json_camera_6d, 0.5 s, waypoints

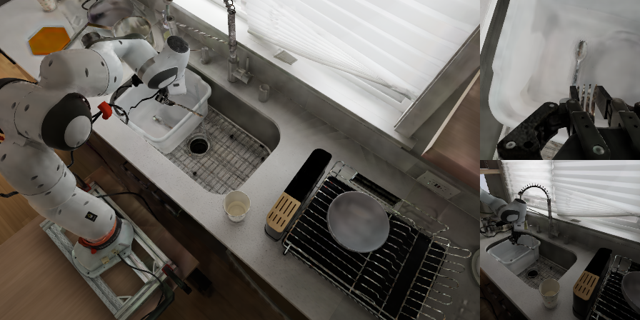R -306 -247 1237, -35 32 88, 39 -81 44, 23. Camera 1042, 0 -45 -89
{"arm": {"position": [-0.306, -0.247, 1.237], "rotation": [-0.853, -0.497, -0.159, 0.388, -0.808, 0.443], "gripper": 0.023}}

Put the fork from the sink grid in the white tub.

{"arm": {"position": [-0.372, -0.337, 1.302], "rotation": [-0.771, -0.637, -0.024, 0.586, -0.722, 0.368], "gripper": 0.000}}
